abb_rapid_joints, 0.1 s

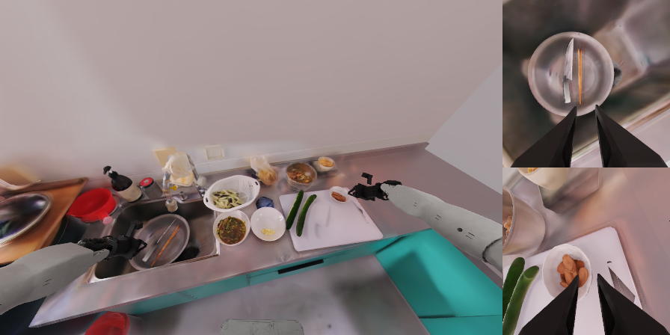R joints -43 -59 64 62 -96 -36 2, 686 -509 286, 51 23 -83, -10 -94 -33, 29. L joints 22 87 -69 -92 74 17 7, 413 574 245, 41 -13 -91, -30 -95 0, 29. Torso joints -205. Base. Camera 153 61 998, 72 1 -69, 1 -100 0
T_ROB_R: MoveAbsJ [-43.4,-59.4,64.1,62.3,-95.7,-36.4,2.5], vmax, fine, tool0;
T_ROB_R: g_MoveTo 28.8;
T_ROB_L: MoveAbsJ [21.6,87.1,-68.9,-92.3,74.0,17.3,7.1], vmax, fine, tool0;
T_ROB_L: g_MoveTo 28.8;
Set_torso [-205.0];
Set_base [0.0,0.0,0.0];

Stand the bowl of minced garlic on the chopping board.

T_ROB_R: MoveAbsJ [-45.1,-62.2,64.5,67.7,-93.4,-39.2,2.0], vmax, fine, tool0;
T_ROB_R: g_MoveTo 29.5;
T_ROB_L: g_MoveTo 29.5;
